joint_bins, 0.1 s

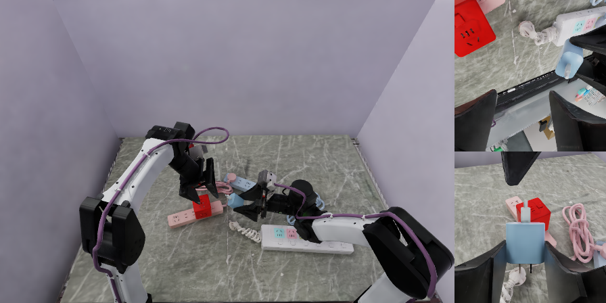R joints 32 98 39 55 -44 -2, 297 25 156, 22 97 -4, 97 -22 -1, 42. L joints -16 108 103 -79 28 -19, 305 125 186, -2 -48 -88, 3 -88 48, 63. Camera -74 60 823, 66 0 -75, 0 -100 0

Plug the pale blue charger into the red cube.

128 128 128 128 128 128 0 127 127 124 134 133 128 169
